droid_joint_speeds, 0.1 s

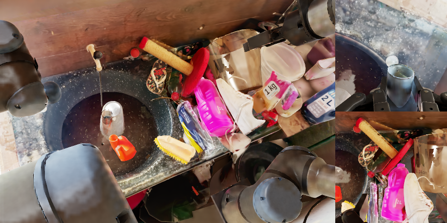R joints -72 -54 -113 -78 81 16, 371 -361 575, 45 -2 -89, -1 -100 2, 88. L joints -86 -107 -109 -46 89 -108, 589 211 265, 15 0 -99, 92 38 14, 36. Camera 105 131 982, 35 -37 -86, -42 -88 21

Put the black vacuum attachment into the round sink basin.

[0.00, 0.00, 0.00, 0.00, 0.00, 0.00, 0.00, -0.03, 0.02, -0.02, 0.00, 0.00, -0.02, 1.00]
